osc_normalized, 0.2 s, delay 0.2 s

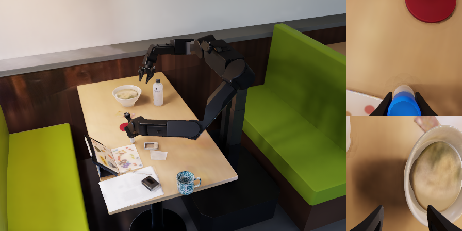R 333 -465 145, 45 34 -83, 88 -1 48, 45. L 537 -12 60, 12 -53 -84, -97 -25 2, 24. Camera 834 1478 1225, -29 -77 -56, -94 35 0

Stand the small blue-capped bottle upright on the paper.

[0.000, 0.001, -0.007, 0.000, 0.000, 0.000, 0.09, 0.000, 0.002, -0.004, 0.005, 0.004, -0.005, 1.00]
